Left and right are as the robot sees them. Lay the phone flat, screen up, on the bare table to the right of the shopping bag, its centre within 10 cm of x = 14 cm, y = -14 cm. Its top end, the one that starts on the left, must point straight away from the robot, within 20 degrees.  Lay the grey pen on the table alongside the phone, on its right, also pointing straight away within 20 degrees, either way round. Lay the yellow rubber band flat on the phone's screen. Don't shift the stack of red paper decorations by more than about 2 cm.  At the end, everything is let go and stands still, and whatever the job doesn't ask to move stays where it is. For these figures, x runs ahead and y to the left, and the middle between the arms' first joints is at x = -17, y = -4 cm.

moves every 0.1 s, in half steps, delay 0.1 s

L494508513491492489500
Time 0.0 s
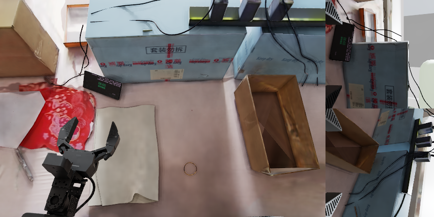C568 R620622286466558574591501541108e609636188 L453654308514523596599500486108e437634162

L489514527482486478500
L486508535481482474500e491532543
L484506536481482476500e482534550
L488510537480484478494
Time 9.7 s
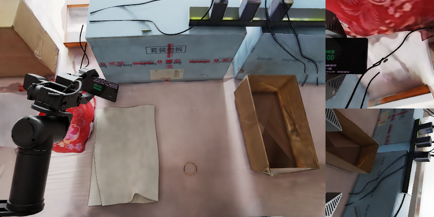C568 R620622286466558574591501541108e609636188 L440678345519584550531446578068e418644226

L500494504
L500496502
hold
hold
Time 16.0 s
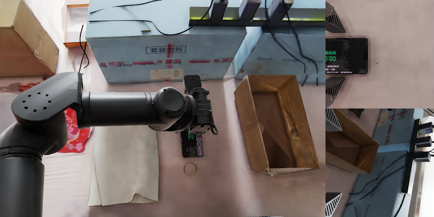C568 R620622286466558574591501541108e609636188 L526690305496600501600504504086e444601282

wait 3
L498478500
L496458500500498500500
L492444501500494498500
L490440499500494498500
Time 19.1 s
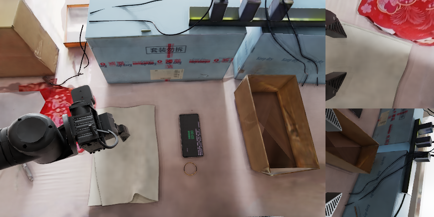C568 R620622286466558574591501541108e609636188 L457676290498600500593501536068e386587243

L453500487500496500492
L439500485500494500492
L425502484500490500494
L449502490502494500500
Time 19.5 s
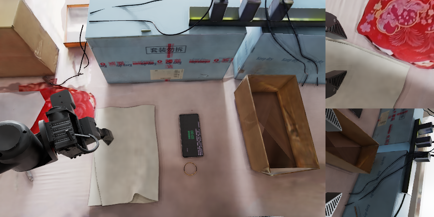C568 R620622286466558574591501541108e609636188 L445676287499600500592501540061e382586231

L449502490500494500495
L439500485500492498495
L425500486500490500500
L449500490500494500500
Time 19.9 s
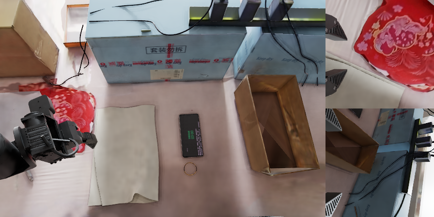C568 R620622286466558574591501541108e609636188 L433676284499600500590501544057e379586220

L448500494502494500500
L437500489502492500500
L423500485500490500500
L447498492500494500500
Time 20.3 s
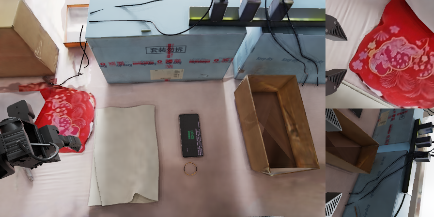C568 R620622286466558574591501541108e609636188 L422676282500600500587500549056e379585210

L446500494502492500492
L437500489502492500492
L423500483500490502494
L447498490500494500500e500486480
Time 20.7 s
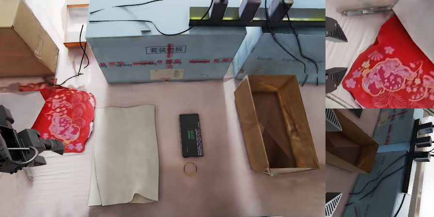C568 R620622286466558574591501541108e609636188 L410676279500600500585500553049e379584203

L447502492500494500500e502484484
L435508485500494502500
L426510482500494502500
L447506486
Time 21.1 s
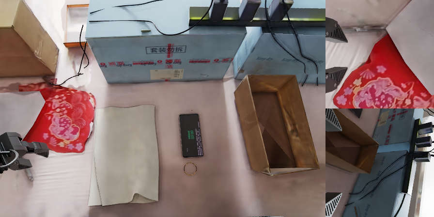C568 R620622286466558574591501541108e609636188 L399677277500600501583499556049e379583199

L457506491500496500500
L461508492
L461510490
L475506491
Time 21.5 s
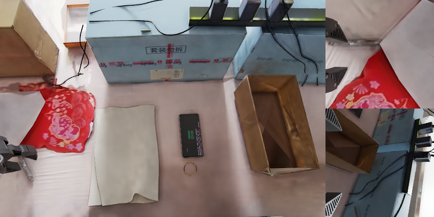C568 R620622286466558574591501541108e609636188 L391679276500600501582499557049e380582198

L481506492
L483508492
L481508492
L483506492
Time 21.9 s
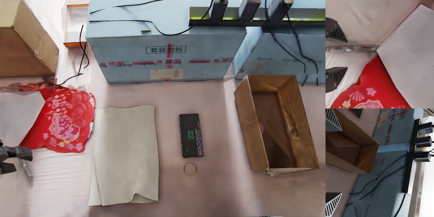C568 R620622286466558574591501541108e609636188 L388680275500600501582499557049e380582197

L485506494
L485506494
L487506492
L492504495
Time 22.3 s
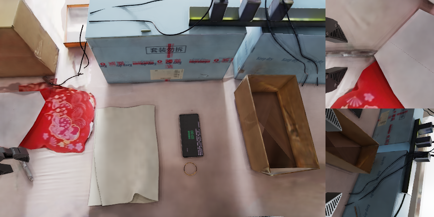C568 R620622286466558574591501541108e609636188 L385681275500600501582499557049e380582197

L498502496e500490504
L500502496e500490504
hold
hold
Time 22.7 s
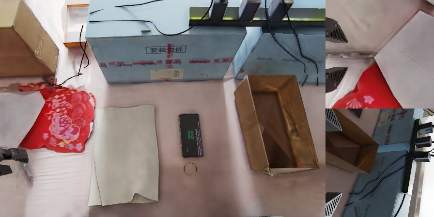C568 R620622286466558574591501541108e609636188 L385681274500600501582499558049e380581198

hold
hold
L498506502500498500500
L500512504
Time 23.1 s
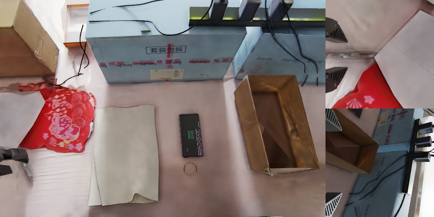C568 R620622286466558574591501541108e609636188 L385681274500600501582499558049e380581198

L500512504500496500500
L498512502
L498514502498496500500
L498512502
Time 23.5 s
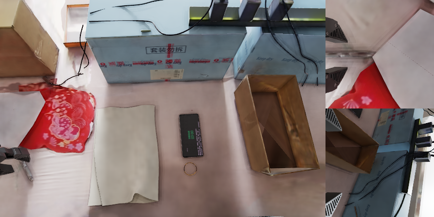C568 R620622286466558574591501541108e609636188 L384684275500600501581499559049e379582199

L500512500
L498514500
L498514500
L498514500
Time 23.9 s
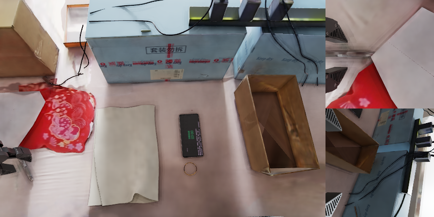C568 R620622286466558574591501541108e609636188 L384686276500600500580500560049e379582201

L498516500
L500514500
L498512498
L498512498
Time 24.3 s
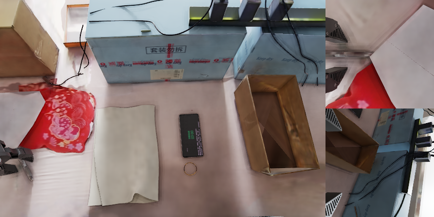C568 R620622286466558574591501541108e609636188 L384688276500600500580500559049e379582202

L498510498
L500508500
L500508500
L498510500
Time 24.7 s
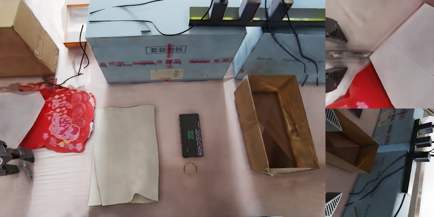C568 R620622286466558574591501541108e609636188 L385690276500600500580500560049e379583202

L500500500
L500500500500500500495
L500498500500500500495
hold
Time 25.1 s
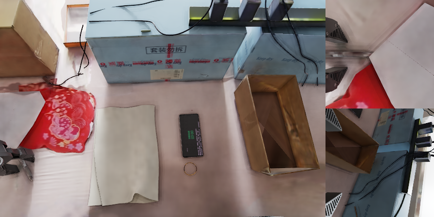C568 R620622286466558574591501541108e609636188 L384690276500600500580500560047e379583202

L500496500500500500480
L502492498500500500481
L502494500500500500460
L500496500500500500468
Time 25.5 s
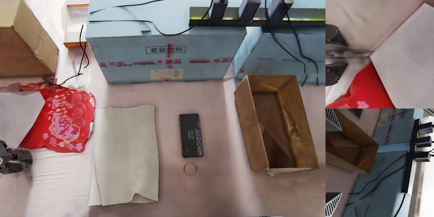C568 R620622286466558574591501541108e609636188 L385689276500600500581500559027e379583202

L498498500500500500480
L498500500500498498492
L498500502500498500491
L500500502500500500491
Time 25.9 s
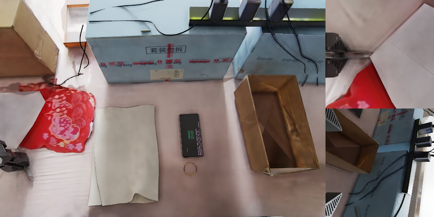C568 R620622286466558574591501541108e609636188 L384689276500600500580500560010e379582201

L507498491
L514496481
L515486477
L514478479
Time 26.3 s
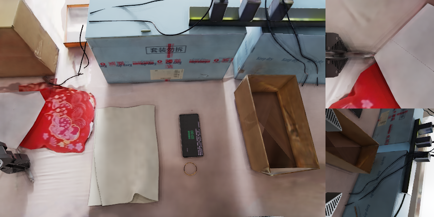C568 R620622286466558574591501541108e609636188 L387687273500600500581500559010e379582199

L509466487
L507460493
L502474500
L500490502
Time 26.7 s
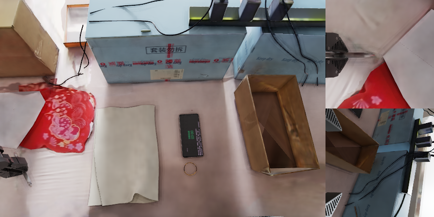C568 R620622286466558574591501541108e609636188 L388681271500600500580500559010e380581195

hold
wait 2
L516488502
L534478506500504500491
L549474511502508500491
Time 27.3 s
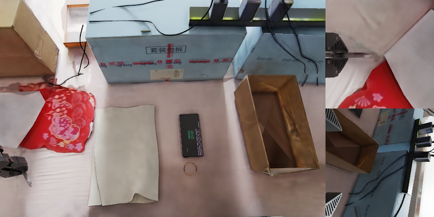C568 R620622286466558574591501541108e609636188 L391679271500600500581500558010e380580194

L551476514502506500491
L555480512502506500491
L557484514500508500491
L567490515500508498491
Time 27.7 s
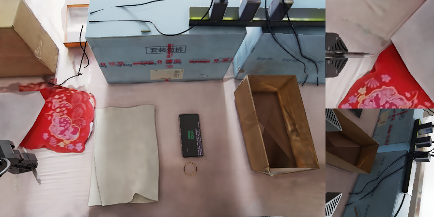C568 R620622286466558574591501541108e609636188 L402675273500600500584500555010e380581196

L571496516502508498491
L575498512500510500491
L551500508498506500491e497496530
L553502508500506500491e496496532
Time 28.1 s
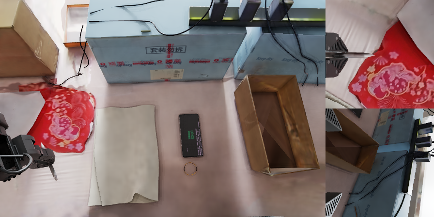C568 R620622286466558574591501541108e609636188 L415674276500600500586499550010e379582202

L561502509500508500491
L577502511498510498491
L549502508
L550502506500506500491
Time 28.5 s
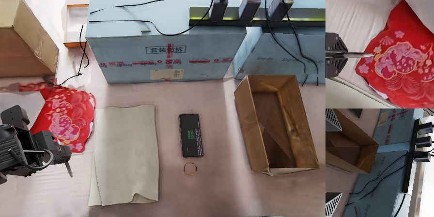C568 R620622286466558574591501541108e609636188 L427674279501600501589499546010e379583210

L561504509500508502491
L577502511500510500491
L552502506500506500491
L550504506498506500491
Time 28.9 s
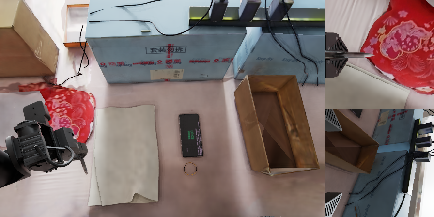C568 R620622286466558574591501541108e609636188 L439674281500600501591499542010e379586219

L561504509498506500491
L575502510498510498491
L550502506500506500491
L550504506500506500491
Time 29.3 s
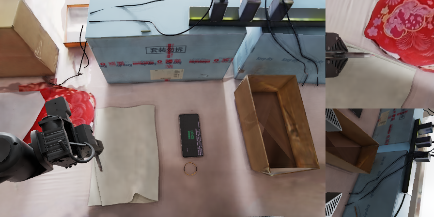C568 R620622286466558574591501541108e609636188 L450674283500600501593500538010e382589230

L562504507498506500491
L575504510498508500491
L549502508
L547502507500506500491e524524541
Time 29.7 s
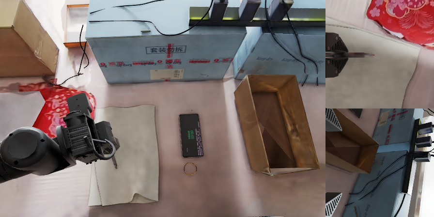C568 R620622286466558574591501541108e609636188 L462674285500600500594500533010e387593241

L559504511500506500491e532526552
L577504513500508498491
L547502509
L547502509500506500491
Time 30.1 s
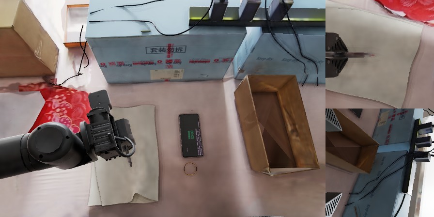C568 R620622286466558574591501541108e609636188 L474674287501600501596499529010e393597252

L559502513500506500491
L573502514500508500491e555500568
L547502509e539486551
L547502513500506502491
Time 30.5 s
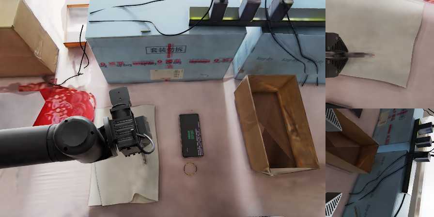C568 R620622286466558574591501541108e609636188 L486674289501600501597499525010e402598262

L559502515500506500491
L573502514500508500491
L547502511e544482539
L547502511500504500491e546476539
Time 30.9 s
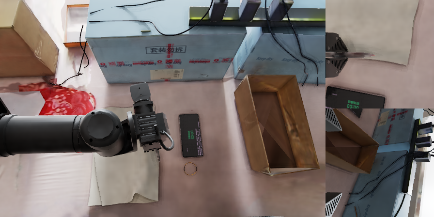C568 R620622286466558574591501541108e609636188 L498675291501600500598499520010e412598271

L556500518502506502491
L573500516500508500491
L547502511
L547502511500504500491
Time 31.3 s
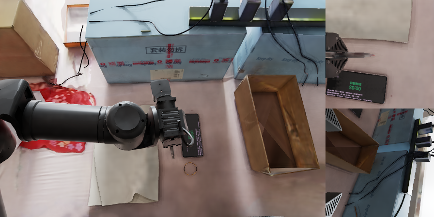C568 R620622286466558574591501541108e609636188 L509674294500600500599500516010e424595278

L561504513500506500491e561488527
L573502512500510500491e573488528
L545500515502506502491
L547502513500504500491
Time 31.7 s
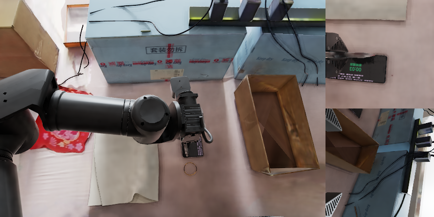C568 R620622286466558574591501541108e609636188 L521675296500600500599500510010e435594282

L561502515500506500491
L575502514500508500491
L551504510
L541510509500502500491
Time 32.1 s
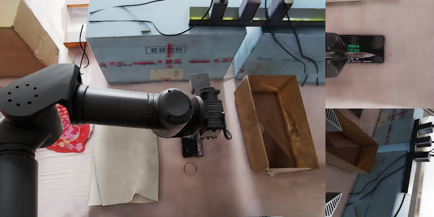C568 R620622286466558574591501541108e609636188 L533675298500600500600500506010e446595284

L545518509500504500491
L534514504
L518524504
L516532504e517528494
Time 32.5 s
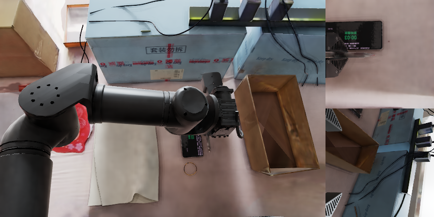C568 R620622286466558574591501541108e609636188 L539678300500600501600500504010e453597284

L516532500e517530492
L512528499
L510522501
L506520499
